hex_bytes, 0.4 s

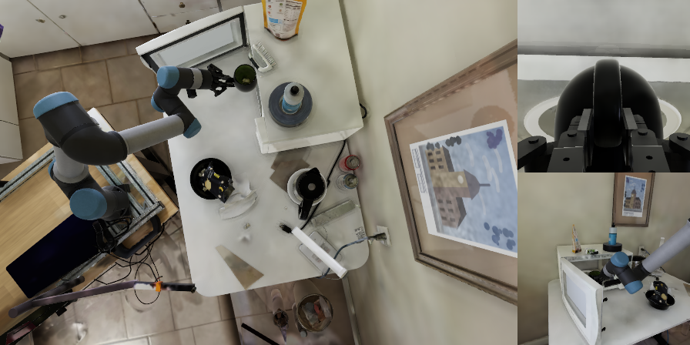R -128 1357 462, 69 70 18, -26 0 97, 18. Camera 1525, 0 100 6, 100 0 0

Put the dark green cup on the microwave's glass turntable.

5E87B7A608097AA7F0FF6
